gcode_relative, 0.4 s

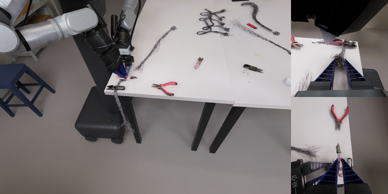R 156 -242 58, 46 -6 -89, -10 -100 1, 15. L 118 -196 10, 5 -85 -53, -100 -6 0, 33. Camera 365 -774 552, -15 63 -76, 99 12 -10

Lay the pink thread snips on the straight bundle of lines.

T1 G91 G1 X-34.6 Y4.3 Z-8.1 A0.0 B-0.4 C0.0 S0.0
T2 G91 G1 X0.0 Y0.0 Z0.0 A0.0 B0.0 C0.0 S27.8
